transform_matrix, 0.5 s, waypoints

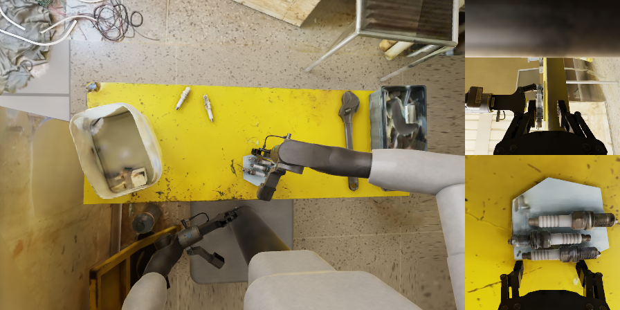R 288 -23 13, -2 1 -100, 28 96 0, 71. L 100 74 3, 43 -90 1, 0 0 -100, 29. Camera 309 209 905, -2 -13 -99, -1 -99 13
right matrix: -0.959 0.282 -0.019 0.288 0.282 0.959 0.010 -0.023 0.021 0.004 -1.000 0.013; gripper: 0.071
left matrix: -0.901 0.003 0.434 0.100 -0.434 -0.005 -0.901 0.074 0.000 -1.000 0.005 0.003; gripper: 0.029

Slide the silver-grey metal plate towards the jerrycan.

right matrix: -0.951 0.309 -0.025 0.269 0.309 0.951 0.009 -0.020 0.027 0.001 -1.000 0.012; gripper: 0.072
left matrix: -0.901 0.003 0.434 0.101 -0.434 -0.007 -0.901 0.074 0.000 -1.000 0.007 0.003; gripper: 0.028
